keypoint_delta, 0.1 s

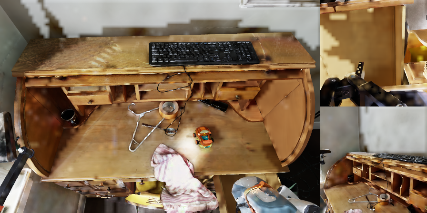R 375 821 64, 1 99 16, -100 0 7, 89. Camera 1082, 0 82 57, 100 0 0

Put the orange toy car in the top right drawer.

R490496529500501496499502492
